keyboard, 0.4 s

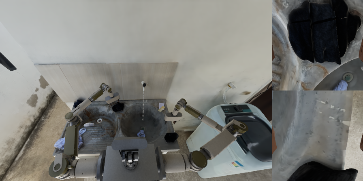R 363 1063 523, 0 100 0, 100 0 3, 84. L -235 1037 754, 3 98 21, 87 -12 47, 84. Camera 1163, 1 74 68, 100 -1 0

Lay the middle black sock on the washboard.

L> a14 f52 s17 k1 q2 l7 x20
